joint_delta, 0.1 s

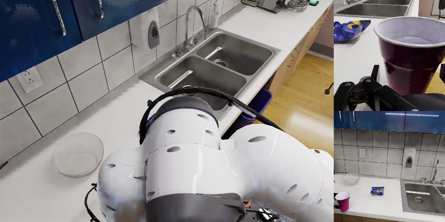R joints 39 46 -3 -129 -65 104 -9, 386 1 58, 22 -95 -24, -97 -23 2, 87. Camera 130 334 881, 44 -54 -72, -78 -63 0

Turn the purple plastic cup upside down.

R497507487493474514521501
